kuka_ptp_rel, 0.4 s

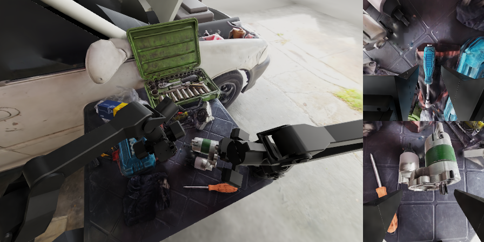R joints 16 42 29 -56 17 22, 93 -251 87, 37 25 -89, 72 -68 11, 86. L joints 8 136 124 -68 3 112, 225 -61 76, 4 -18 -98, -8 98 -18, 38. Camera 5 -46 572, 51 -21 -83, -38 -93 0

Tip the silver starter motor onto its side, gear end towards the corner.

R: PTP_REL {A1 1.66, A2 1.88, A3 14.96, A4 -13.42, A5 0.58, A6 1.65}
L: PTP_REL {A1 0.67, A2 -6.92, A3 2.56, A4 -9.16, A5 0.20, A6 0.48}
L: GRIP(86.0)
